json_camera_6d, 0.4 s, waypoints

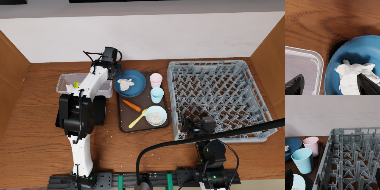R 232 94 692, -12 -82 56, 99 -7 11, 91. L -168 -128 887, -7 -6 100, 98 -19 5, 59. Camera 849, -1 -50 -87
{"right": {"position": [0.232, 0.094, 0.692], "rotation": [0.050, -0.570, -0.820, 0.991, -0.073, 0.110], "gripper": 0.091}, "left": {"position": [-0.168, -0.128, 0.887], "rotation": [-0.185, -0.980, -0.071, 0.981, -0.189, 0.053], "gripper": 0.059}}

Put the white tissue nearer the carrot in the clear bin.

{"right": {"position": [0.232, 0.094, 0.691], "rotation": [0.051, -0.569, -0.821, 0.991, -0.072, 0.111], "gripper": 0.091}, "left": {"position": [-0.140, -0.132, 0.898], "rotation": [-0.639, -0.746, -0.190, 0.725, -0.666, 0.175], "gripper": 0.059}}
